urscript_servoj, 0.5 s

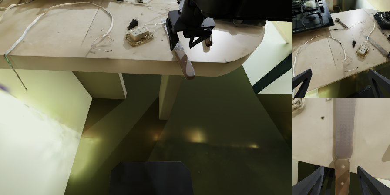R joints -88 26 91 -108 -92 -72 77, 556 -82 41, 15 3 -99, 18 -98 -1, 59. L joints 62 -54 -22 124 70 28 -88, 538 263 266, 76 -32 -57, -38 -92 0, 99. Torso joints 13. Base. Camera 216 24 304, 51 1 -86, 0 -100 -1
servoj([-1.5386, 0.4466, 1.5843, -1.8821, -1.6063, -1.2571, 1.3397]) # right
rq_move(106) # right
servoj([1.0900, -0.9507, -0.3923, 2.1594, 1.2139, 0.4932, -1.5415]) # left
rq_move(2) # left
set_torso([0.013])
set_base([0.000, 0.000, 0.0000])

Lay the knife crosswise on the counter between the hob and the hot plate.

servoj([-1.5199, 0.4445, 1.6271, -1.8729, -1.6962, -1.2320, 1.2318]) # right
rq_move(208) # right
